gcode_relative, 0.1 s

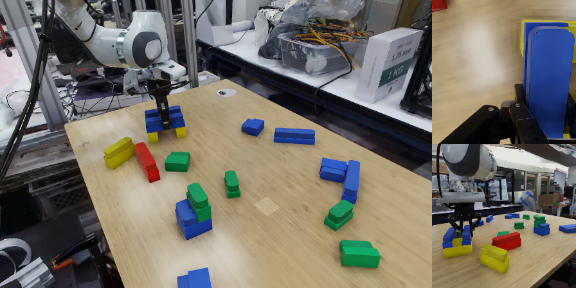R 515 400 55, 0 0 -100, 32 95 0, 32. Camera 222 -383 512, 44 71 -56, 83 -55 -5

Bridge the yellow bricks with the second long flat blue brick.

G91 G1 X0.1 Y0.0 Z1.9 A0.0 B0.0 C0.0 S0.4
